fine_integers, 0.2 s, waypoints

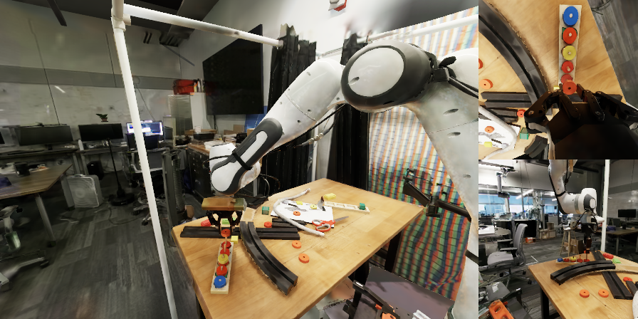R 628 105 83, 0 -1 -100, 71 70 -1, 36. Camera 128 480 524, 72 -65 -24, -68 -73 -3
62779,10483,8280,-12131,-28967,120,3627

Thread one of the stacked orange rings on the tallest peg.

62724,10557,8068,-12098,-28994,80,17
